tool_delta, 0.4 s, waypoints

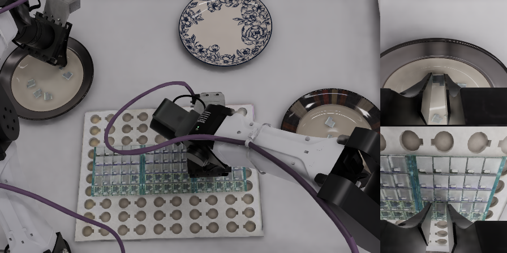R -25 819 222, -1 97 24, 100 1 2, 22. L -372 828 505, 20 92 34, 88 -1 -48, 16. Camera 854, -7 93 36, 100 8 0

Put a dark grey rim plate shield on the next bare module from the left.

R504498487503502501499 L510499483502504501496
